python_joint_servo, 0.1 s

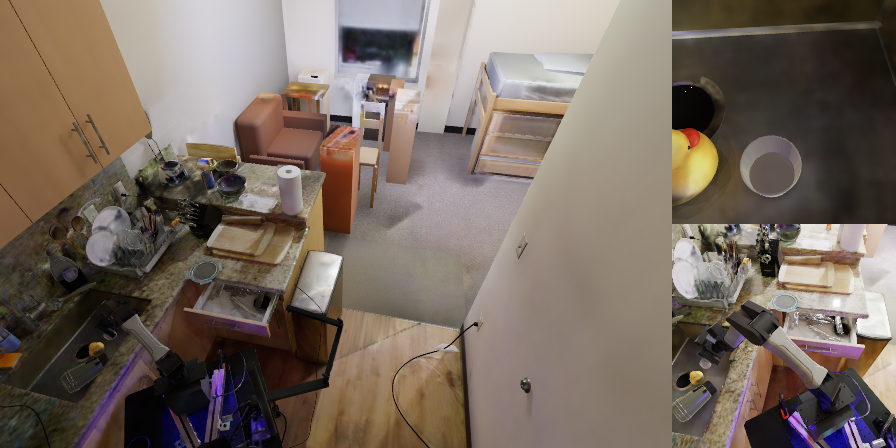R joints 30 150 88 19 -14 -14, 474 308 -51, 49 56 -66, 77 -64 2, 74. Camera -786 -352 1499, 67 -29 -68, -40 -92 0
arm.servo_j([0.522, 2.623, 1.541, 0.330, -0.247, -0.251])
arm.gripper.move(0.074)

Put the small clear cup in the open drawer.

arm.servo_j([0.523, 2.650, 1.548, 0.330, -0.264, -0.244])
